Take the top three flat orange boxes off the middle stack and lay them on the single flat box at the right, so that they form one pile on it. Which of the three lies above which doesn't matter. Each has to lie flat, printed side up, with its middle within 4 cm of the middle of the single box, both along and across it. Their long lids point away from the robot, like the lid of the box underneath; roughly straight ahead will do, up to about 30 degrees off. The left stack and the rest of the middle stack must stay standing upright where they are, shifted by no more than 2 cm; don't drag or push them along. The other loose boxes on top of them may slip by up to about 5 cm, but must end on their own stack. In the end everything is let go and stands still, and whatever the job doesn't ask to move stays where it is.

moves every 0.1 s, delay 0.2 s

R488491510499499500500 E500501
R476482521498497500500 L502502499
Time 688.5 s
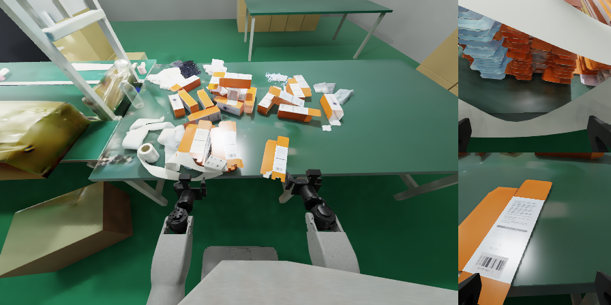C555 R576651326502535594600502497089e567642168 L457658324504541591600496498089e460640165 E500555

R461470534498495501500 L502503499
R456463540498494501500 L502502500
R451464541497494501500e496517560 L502502500
R449465541497495500500e494514562 L501502500
R445471538497494500500 L501502499
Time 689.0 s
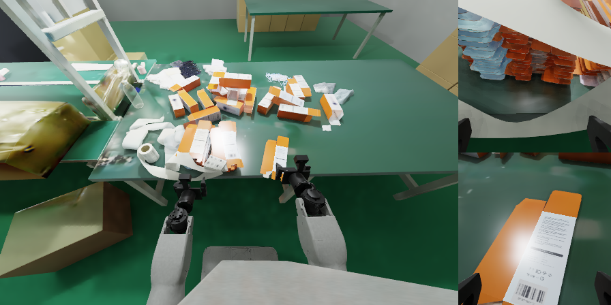C555 R559640338495542591600503504089e564647184 L457658324504541591600496498089e460640165 E500555

R442476536497494500500
R447481528498495501500
R457486520498496501500e489501535
R465491515498497500500e495501529
R466494514497496500500
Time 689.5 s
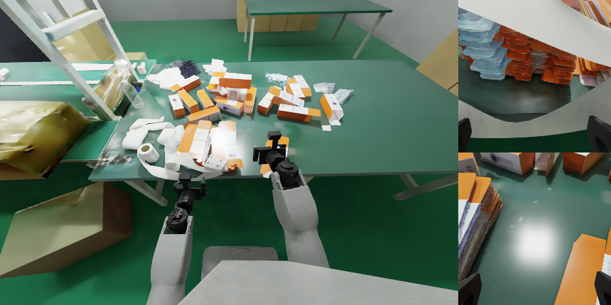C555 R536630352488546588599504511089e558650206 L457658324504541591600496498089e460640165 E500555

R452492519497496500500
R439487524497494499500
R447489528497495497500e523492569
R449490528497495498500e505490561
R461496526498496499500e501491547
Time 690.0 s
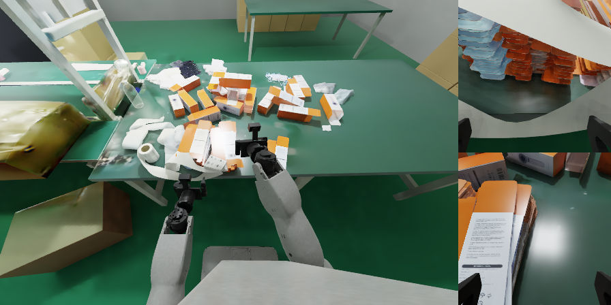C555 R516629358483550585598507516089e564650223 L457658324504541591600496498089e460640165 E500555

R477500523
R491506518
R495513513e512496516
R495513510e515496515
R498509510
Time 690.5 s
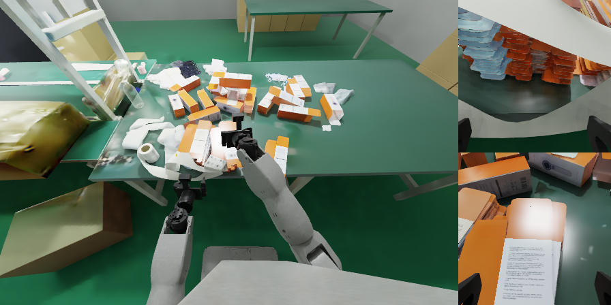C555 R502628368479552583598507520089e565647240 L457658324504541591600496498089e460640165 E500555

R504501509
R501500504
hold
hold
R496500515498501499500
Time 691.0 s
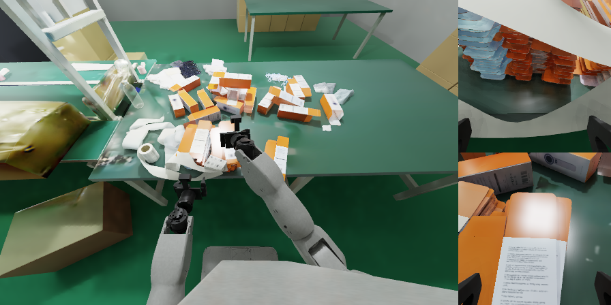C555 R501632370479553582598507520089e568646244 L457658324504541591600496498089e460640165 E500555

R492501529496501499500
R487501541495502500500
R484499543495502501500
R485502540495502500500e488480543
R486505536495501500500e496479541
R493507531497500499500
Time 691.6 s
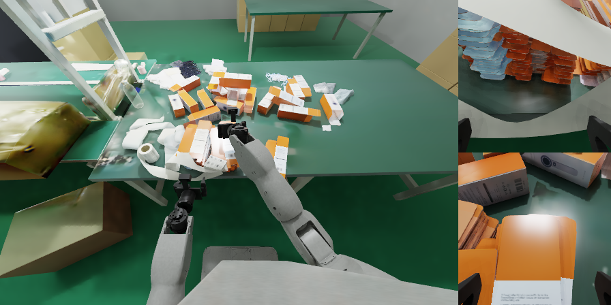C555 R498635385482559579598508516089e560641255 L457658324504541591600496498089e460640165 E500555

R501511526
R497516516
R497522511e510493512
R497519506e512494511
R502513505
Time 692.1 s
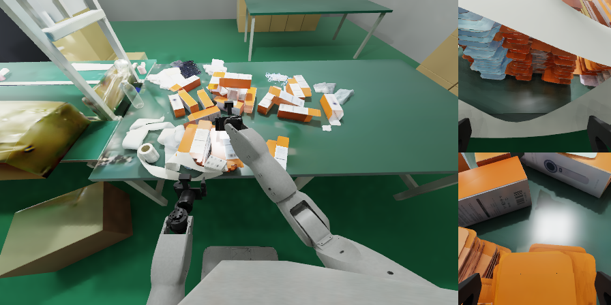C555 R494639397482562577598509515089e559635267 L457658324504541591600496498089e460640165 E500555

R507507504499501498463
R504505501499501499463
R501503500499500500476
R501503499499500499488
R501503499499500499488
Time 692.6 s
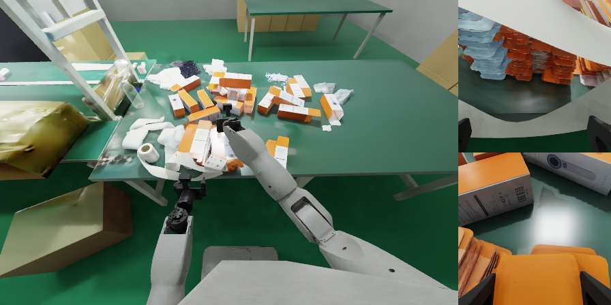C555 R493642399483562577598509515064e561634269 L457658324504541591600496498089e460640165 E500555

R501503500499500499488
R502496500
R503488499
R503479499e508496508
R502474500e509494510
R501479502
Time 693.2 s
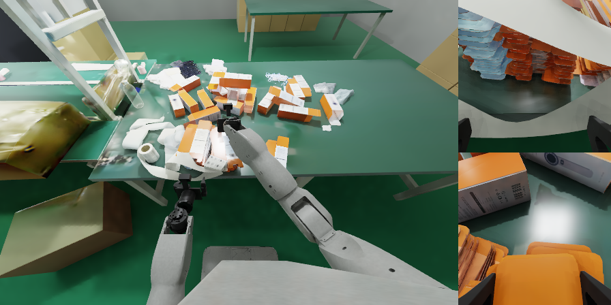C555 R494642398484564575599508514064e562633270 L457658324504541591600496498089e460640165 E500555

R503486504
R501496501
R501498501
hold
hold
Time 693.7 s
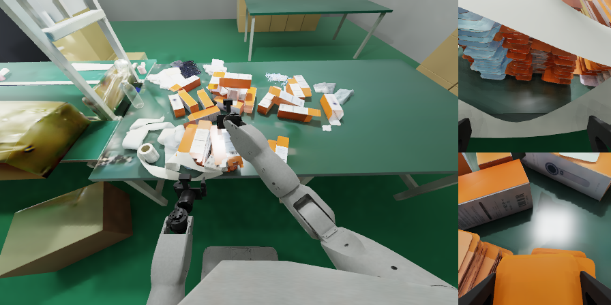C555 R494636398483563576599508515064e564632271 L457658324504541591600496498089e460640165 E500555

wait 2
R511496499500502500490
R522493498500503500490
R539495497500505500490
R549503495499506499490
R560507493498508498490
R565506492498509498490
R567504492499509499490
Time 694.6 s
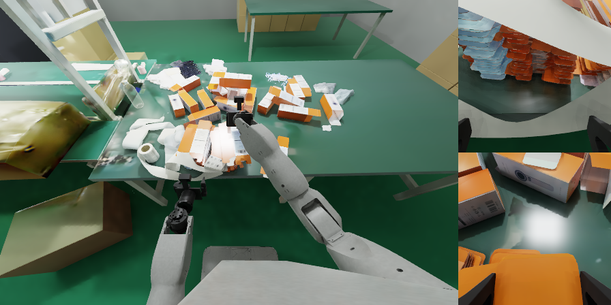C555 R510632397489563577599507508064e570634268 L457658324504541591600496498089e460640165 E500555

R566504491499508499490
R565513491498508499490
R564521492498508498490
R550527493498507499490
R538528494499505499490
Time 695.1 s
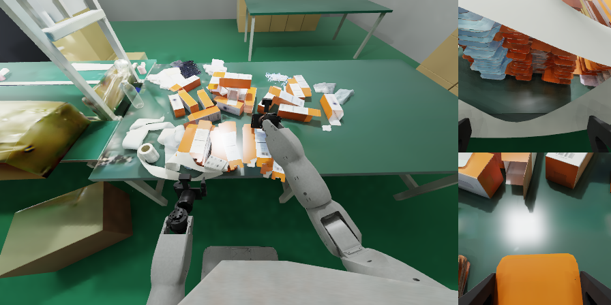C555 R542634394502564577600506492064e582638260 L457658324504541591600496498089e460640165 E500555

R531527495499504499490
R530526495499504499490
R538533495499505499490
R545540495499506499490
R544540495498506499490
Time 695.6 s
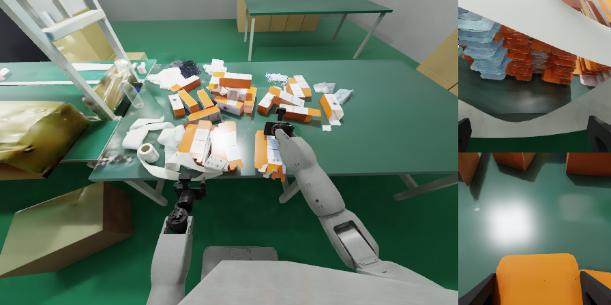C555 R560646391509565575599505484064e592640253 L457658324504541591600496498089e460640165 E500555

R534534495498505499490
R516522497
R502514499
R498507500
R499503500
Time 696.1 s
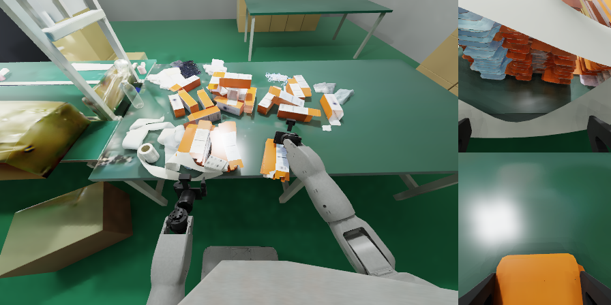C555 R576662389516567573597503476064e598640247 L457658324504541591600496498089e460640165 E500555

hold
hold
R499500501500500500526
R499499500500500500526
R493486498500500500520
